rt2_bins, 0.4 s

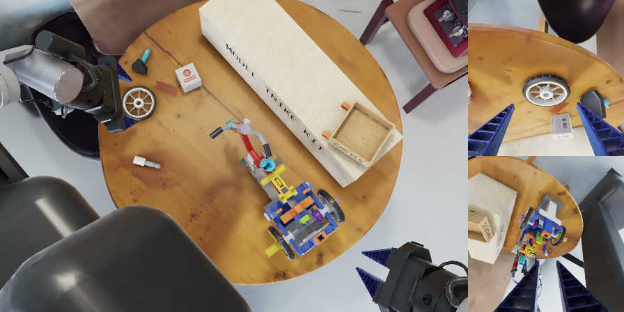R 319 -194 276, -7 48 -87, -87 -45 -18, 27. L 221 358 43, 29 -19 -94, 55 84 0, 91. Camera 166 -33 1312, 11 12 -99, 74 -67 0

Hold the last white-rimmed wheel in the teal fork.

0 128 128 128 128 128 128 188 131 126 117 127 127 123 28
